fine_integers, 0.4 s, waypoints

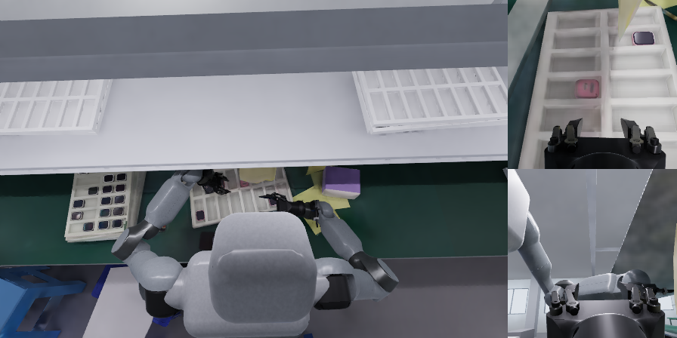R 299 -49 280, 0 89 45, 100 0 1, 63. L 451 105 79, 9 -48 -87, -98 -17 0, 59. Camera 6 -33 1343, 39 1 -92, -2 -100 -2
29942,-4935,28042,-8544,-8627,-13971,6330,45147,10468,7878,21140,-17742,5579,5903

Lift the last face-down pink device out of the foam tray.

29952,-4937,28054,-8546,-8634,-13965,6386,47012,8142,7800,20972,-17549,5868,5852
